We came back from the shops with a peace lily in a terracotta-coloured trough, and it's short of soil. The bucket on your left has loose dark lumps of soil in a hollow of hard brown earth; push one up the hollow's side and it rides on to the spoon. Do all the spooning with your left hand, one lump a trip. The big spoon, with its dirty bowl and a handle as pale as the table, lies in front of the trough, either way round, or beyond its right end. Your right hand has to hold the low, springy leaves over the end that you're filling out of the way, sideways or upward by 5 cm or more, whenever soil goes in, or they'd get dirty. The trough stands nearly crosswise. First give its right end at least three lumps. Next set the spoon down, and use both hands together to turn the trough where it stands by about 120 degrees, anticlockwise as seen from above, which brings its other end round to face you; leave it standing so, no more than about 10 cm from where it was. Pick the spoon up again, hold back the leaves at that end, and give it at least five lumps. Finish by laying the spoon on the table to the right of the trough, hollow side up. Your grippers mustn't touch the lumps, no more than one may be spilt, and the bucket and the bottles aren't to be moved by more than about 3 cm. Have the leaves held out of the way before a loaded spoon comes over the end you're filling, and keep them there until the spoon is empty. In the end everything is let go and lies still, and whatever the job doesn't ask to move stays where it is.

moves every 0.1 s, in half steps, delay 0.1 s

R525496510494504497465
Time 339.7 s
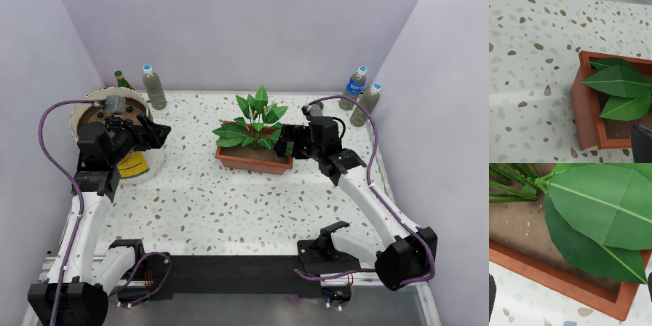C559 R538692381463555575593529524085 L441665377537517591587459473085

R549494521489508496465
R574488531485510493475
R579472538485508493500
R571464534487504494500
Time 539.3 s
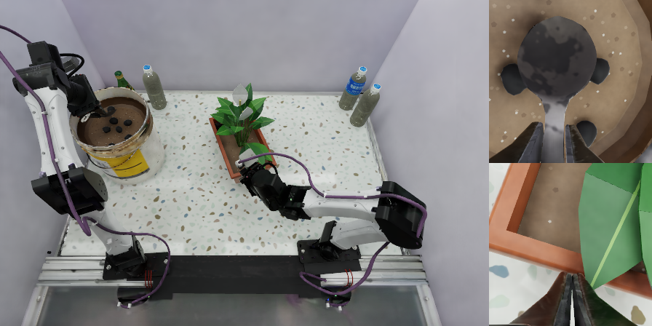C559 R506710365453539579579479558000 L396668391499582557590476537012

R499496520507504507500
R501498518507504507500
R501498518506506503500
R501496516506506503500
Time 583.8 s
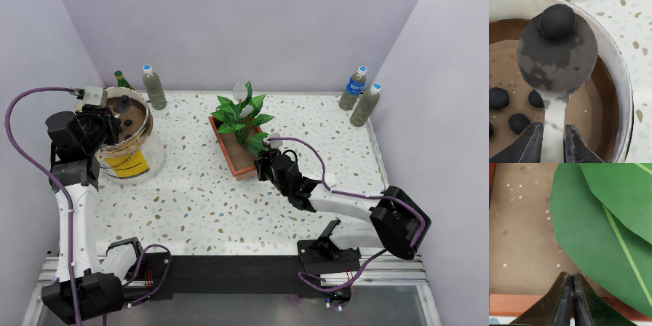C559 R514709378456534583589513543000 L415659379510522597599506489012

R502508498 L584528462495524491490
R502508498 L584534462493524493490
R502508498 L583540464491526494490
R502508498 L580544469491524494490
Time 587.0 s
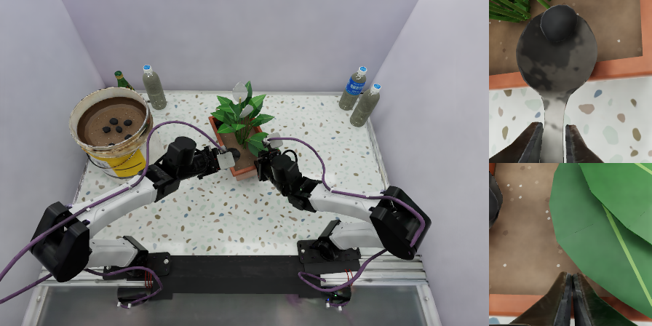C559 R514709378456534583589513543000 L484699371567547557532551420012

R502508498 L504502511538516541490
R502508498 L500502510540518541490
R502508498 L498506510542518542490
R502508498 L499508508544518542490
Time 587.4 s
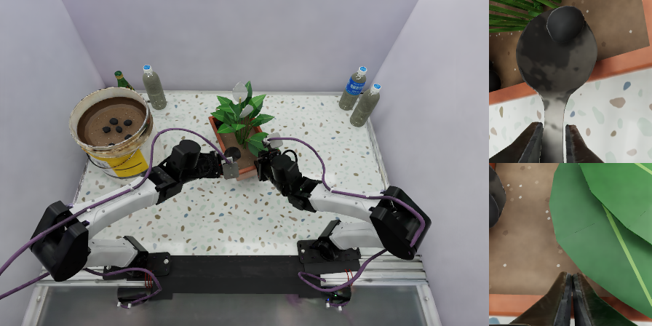C559 R514709378456534583589513543000 L485698372565548559515568428012

R502508498 L499506506544518542490
R502508498 L501500506546518540490
R502508498 L501494508546518538490
R502508498 L499496508546518538490
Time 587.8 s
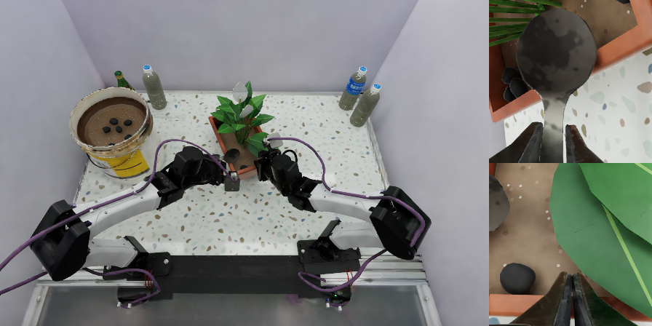C559 R514709378456534583589513543000 L485700371564548561494581442012

R502508498 L497496508546518540490
R502508498 L497498506542516538490
R502508498 L497500506540514537490
R502508498 L497502504528508527490
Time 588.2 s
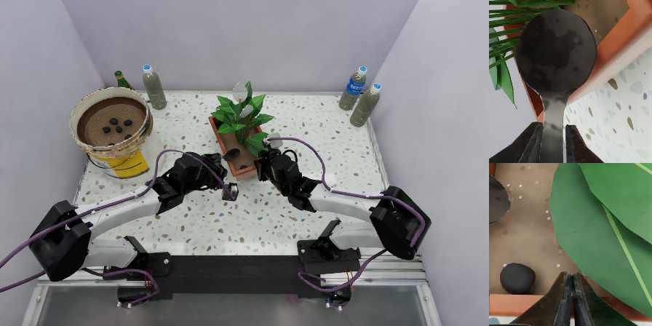C559 R514709378456534583589513543000 L486699372563545563475589462012

R502508498 L497502506519502519490
R502508498 L497504506510498512490
R502508498 L497504504505498509490
R502508498 L500506502503498507490
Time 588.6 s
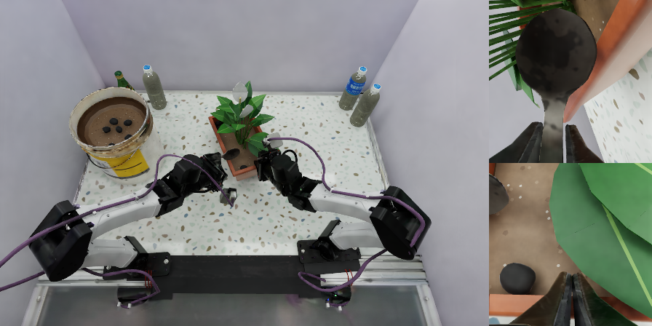C559 R514709378456534583589513543000 L485699372562544565467590471012

R502508498 L500506502
R502508498 L500506502
R502508498 L500506502
R502508498 L500506502
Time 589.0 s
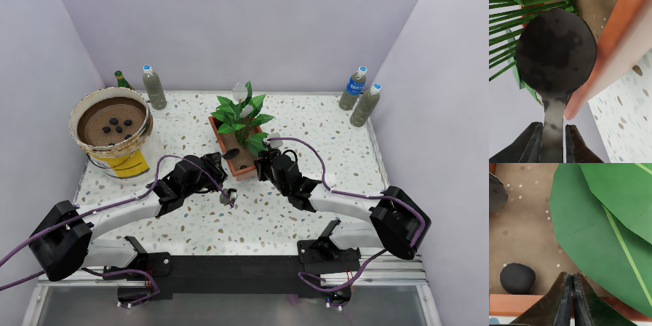C559 R514709378456534583589513543000 L485699372561544566465590473012

R502508498 L500508502
R502508498 L502506500
R502508498 L502506500
R502508498 L500504500
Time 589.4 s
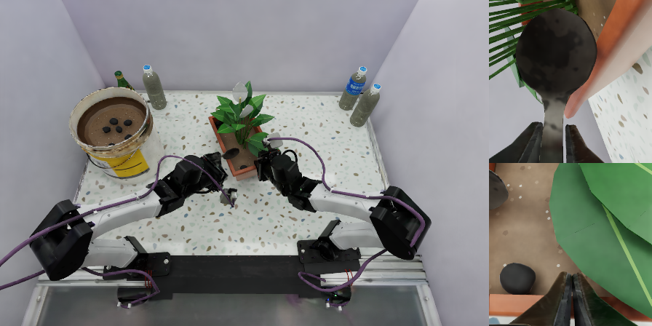C559 R514709378456534583589513543000 L485699372561544566465590473012

R502508498 L500504500
R502508498 L500504500
R502508498 L500504498
R502508498 L500504498
R502508498 L500504498
R502508498
R502508498
R502508498
R502508498
R502508498
R502508498 L484490489490494488490
R502508498 L470478477484490477490
R502508498 L453466464475482465490
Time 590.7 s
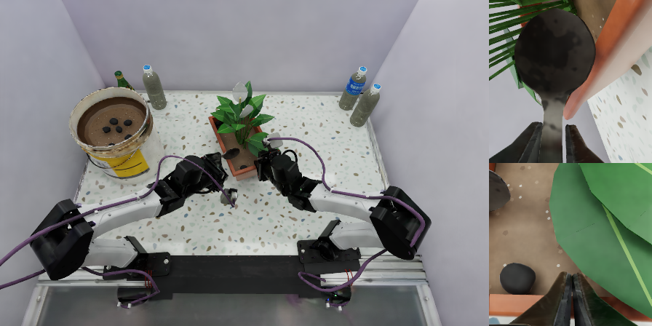C559 R514709378456534583589513543000 L485699372561544566466590471012

R502508498 L445456454473480457490
R502508498 L437456453471474455490
R502508498 L433468452469470456490
R502508498 L433480452466466460490
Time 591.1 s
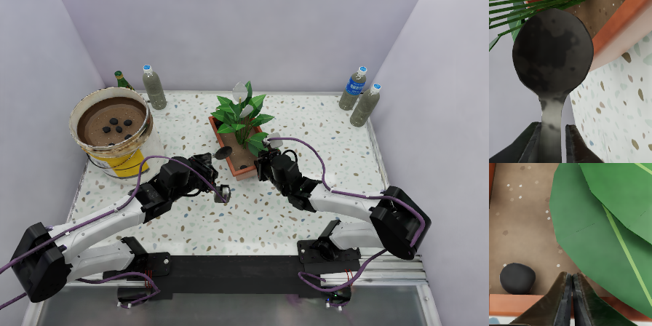C559 R514709378456534583589513543000 L478690366562540568485591460012

R502508498 L431484454466462462490
R502508498 L433476464470458464490
R502508498 L436464473474456465490
R502508498 L442444486478452464490
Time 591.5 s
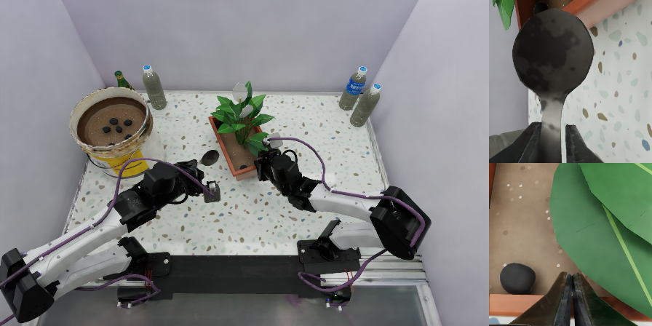C559 R514709378456534583589513543000 L468688359556542572506584446012

R502508498 L446430495482450462490
R502508498 L450424506484448463490
R502508498 L453426512486446463490
R502508498 L456428521486446465490
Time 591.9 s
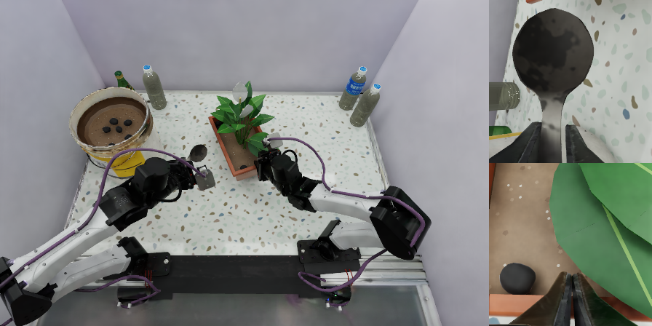C559 R514709378456534583589513543000 L462680358546542578529576442012

R502508498 L457430523485446467490
R502508498 L455430525487444467490
R502508498 L451428526489442468490
R502508498 L445432523489442468490
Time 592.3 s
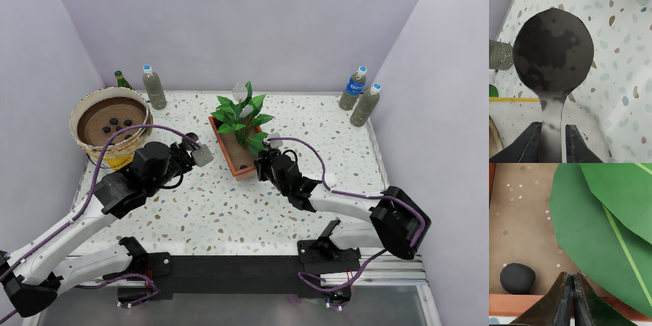C559 R514709378456534583589513543000 L458670362532544584551567445012

R502508498 L443436523487444467490
R502508498 L440442518487444467490
R502508498 L438448516487444467490
R502508498 L437456512487446467490
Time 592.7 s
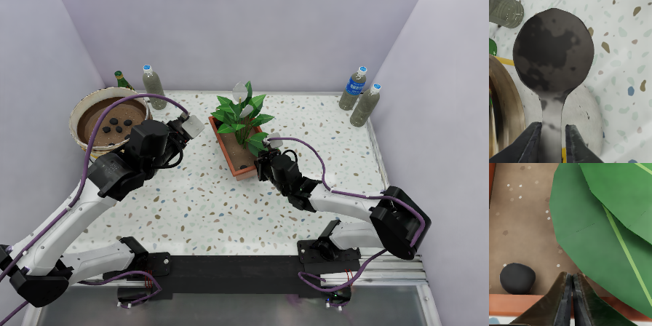C559 R514709378456534583589513543000 L452661366517547587571555456012

R502508498 L436462509487446467490
R502508498 L432466509487446467490
R502508498 L432468505487448467490
R502508498 L431474502488448465490
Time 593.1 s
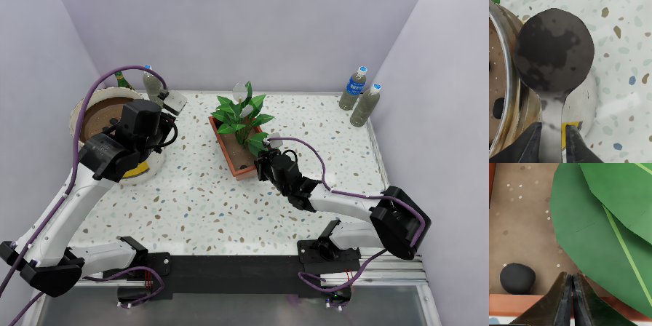C559 R514709378456534583589513543000 L443656369502552585586542472012

R502508498 L431480498488452465490
R502508498 L432488496488454463490
R502508498 L432492494486456461490
R502508498 L434494493486458461490
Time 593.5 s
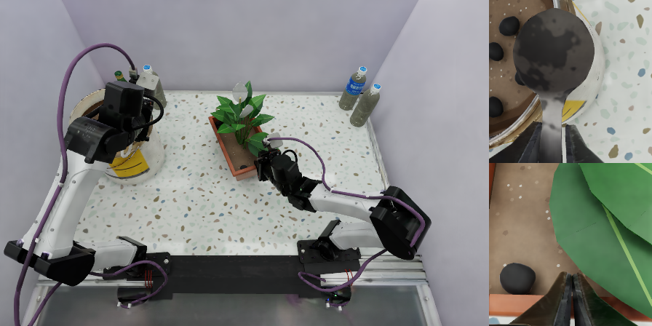C559 R514709378456534583589513543000 L431653370488559580596528494012

R502508498 L436496493488460461490
R502508498 L436498493488460461490
R502508498 L438498494488462461490
R502508498 L436500495489462460490
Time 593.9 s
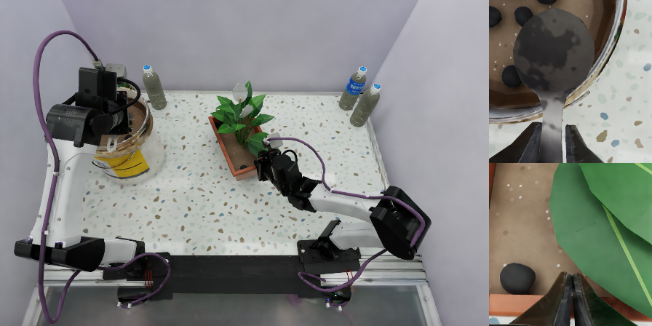C559 R514709378456534583589513543000 L419653370480567571598514515012

R502508498 L438502495489462460490
R502508498 L444520495488466461490
R502508498 L452532496488470463490
R502508498 L474528496493480472490
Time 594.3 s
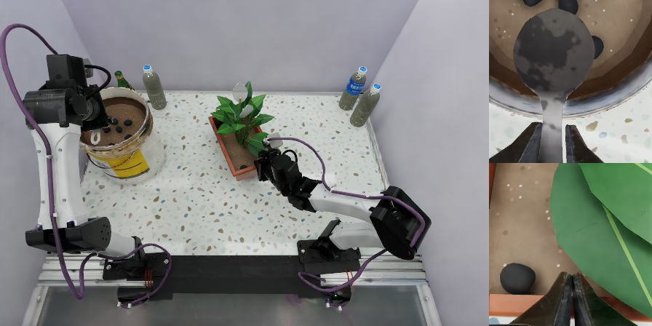C559 R514709378456534583589513543000 L407654370477576561593500536012

R502508498 L488532498494488479490
R502508498 L498534502497494483490
R502508498 L496542501496494485490
R502508498 L491538503498494487490
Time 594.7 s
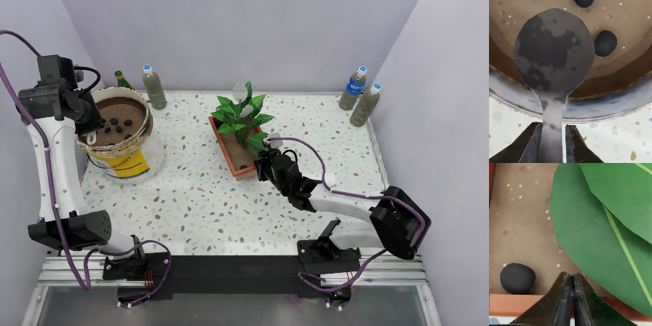C559 R514709378456534583589513543000 L404660369480581555591494542012

R502508498 L493522507503494492490
R502508498 L494512509507496493490
R502508498 L496510510507496495490
R502508498 L495512507507496495490
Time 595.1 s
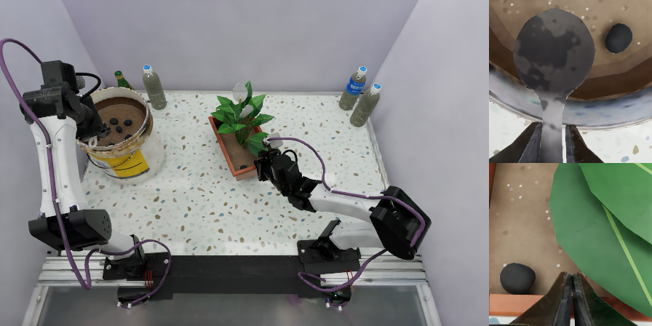C559 R514709378456534583589513543000 L402666369481584550589493544012

R502508498 L495510507507496495490
R502508498 L495510507507496495490
R502508498 L495506505509496495490
R502508498 L497500506509496495490
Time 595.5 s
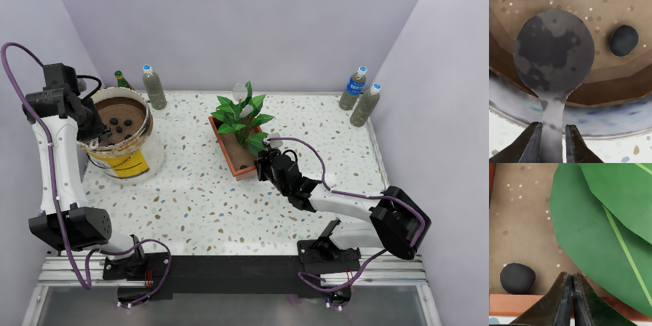C559 R514709378456534583589513543000 L402669369482585549589493545012

R502508498 L497496504511496498490
R502508498 L497490504511496498490
R502508498 L497490504511498498490
R502508498 L498490502511498498490
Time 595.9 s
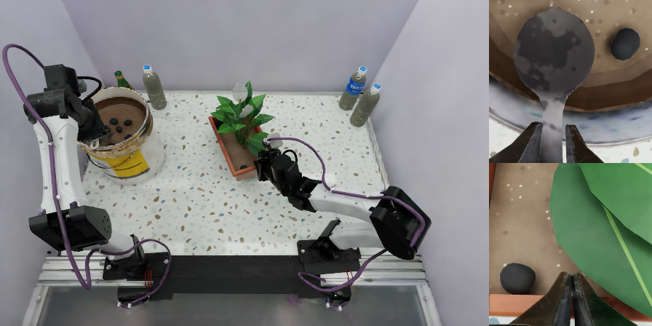C559 R514709378456534583589513543000 L402670370482586549589493545012

R502508498 L500490502509498497490
R502508498 L502492500506498499490
R502508498 L502494502
R502508498
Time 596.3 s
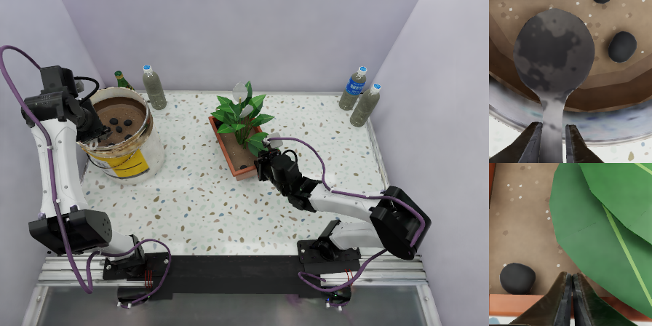C559 R514709378456534583589513543000 L401668370482584552588490546012

R502508498
R502508498
R502508498
R502508498 L499510506496500499490
R502508498 L496516511494500499490
R502508498 L496518513494500499490
R502508498 L495522517492500499490
R502508498 L495524519490500496490
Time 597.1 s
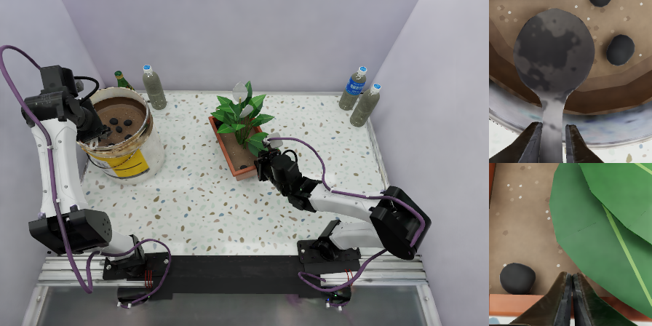C559 R514709378456534583589513543000 L401669370483584552588490546012

R502508498 L495524517490500496490
R502508498 L495522517492500499490
R502508498 L495516517494500499490
R502508498 L495512515
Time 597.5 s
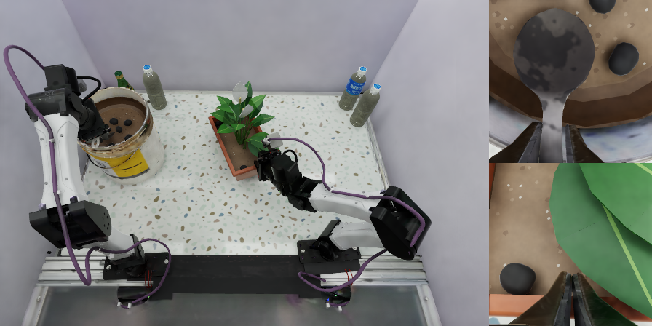C559 R514709378456534583589513543000 L401672372484586549588490547012

R502508498 L495512515494500499490
R502508498 L496508511
R502508498 L496506510
R502508498 L497500508
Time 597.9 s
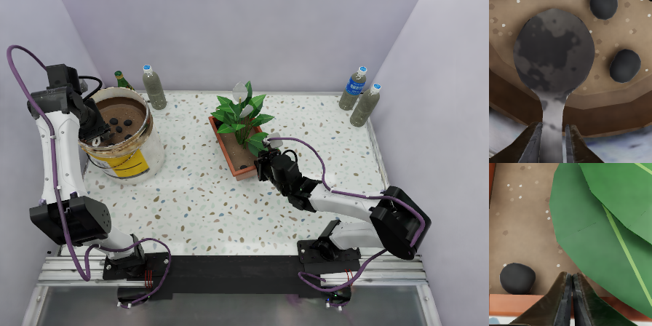C559 R514709378456534583589513543000 L401674373484587547588491547012

R502508498 L497496506
R502508498 L497496506
R502508498 L497498504
R502508498
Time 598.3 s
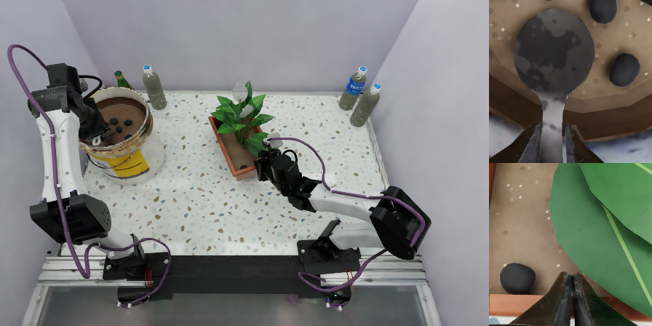C559 R514709378456534583589513543000 L400674374484587547588491547012

R502508498
R502508498
R502508498 L495498503
R502508498 L492500511
R502508498 L489500514500498500490
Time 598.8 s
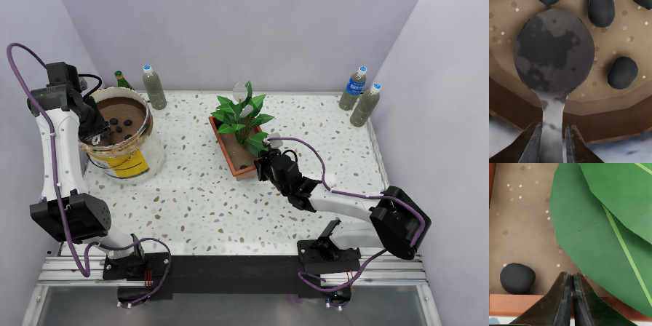C559 R514709378456534583589513543000 L400673375484587547588491547012

R502508498 L487502514
R502508498 L488502510
R502508498 L488498512
R502508498 L487500514
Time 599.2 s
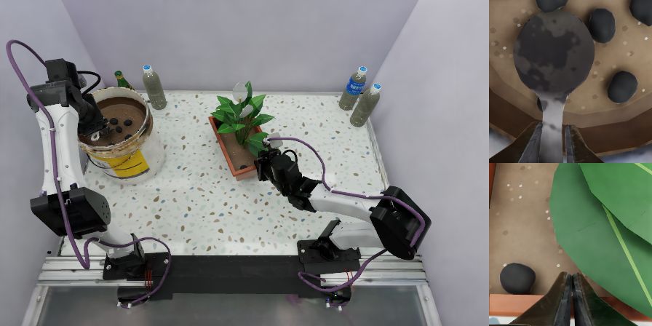C559 R514709378456534583589513543000 L399673377484587547587491548012

R502508498 L488500512
R502508498 L490500509
R502508498 L493500505
R502508498
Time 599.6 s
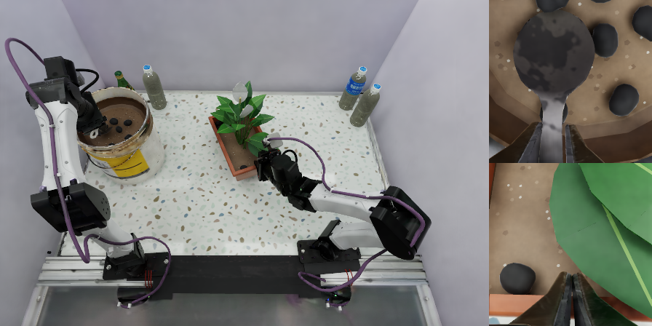C559 R514709378456534583589513543000 L397673379483587546587491548012

R502508498
R502508498
R502508498
R502508498
R502508498
R502508498
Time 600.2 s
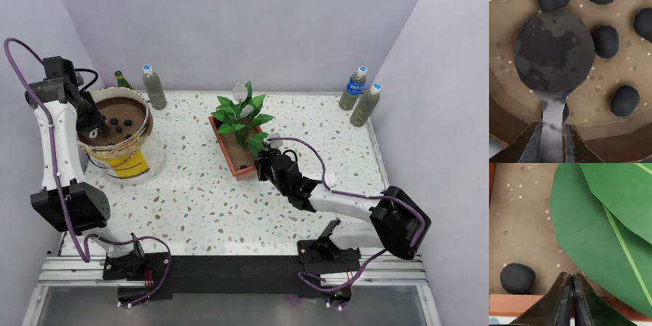C559 R514709378456534583589513543000 L397673379483587546587491549012

R502508498
R502508498 L493500505500498500490
R502508498 L488500508
R502508498 L488500510
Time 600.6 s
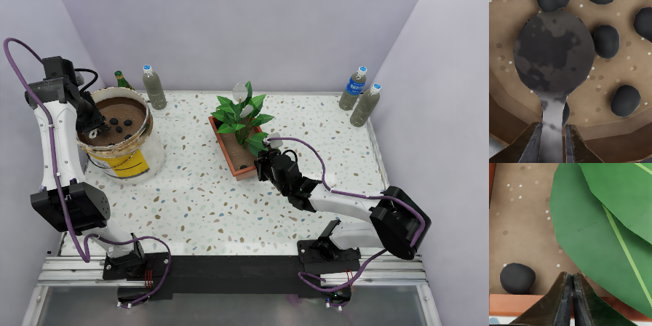C559 R514709378456534583589513543000 L396673379483587547587491548012

R502508498 L490502510500496500490
R502508498 L492502513
R502508498 L492500513
R502508498 L489500514
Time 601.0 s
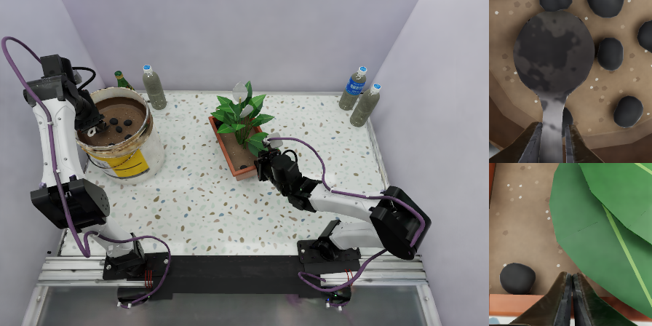C559 R514709378456534583589513543000 L395673381483587546587491549012

R502508498 L489500514
R502508498 L492500513
R502508498 L495500507
R502508498
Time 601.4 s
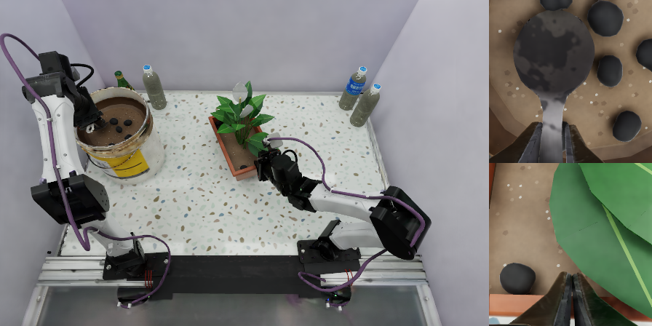C559 R514709378456534583589513543000 L393673384482586547586491550012

R502508498
R502508498
R502508498
R502508498
R502508498
R502508498
R502508498
R502508498 L497504506500498500490
R502508498 L491504515
R502508498 L486504522
R502508498 L483504528502496500490
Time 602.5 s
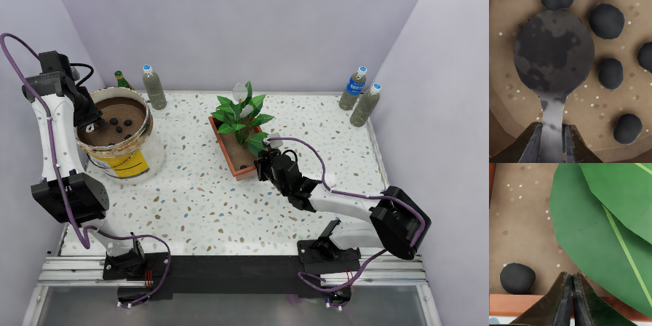C559 R514709378456534583589513543000 L393674384482587546586491550012

R502508498 L481504525
R502508498 L484502524
R502508498 L483500526504496501490
R502508498 L483500528
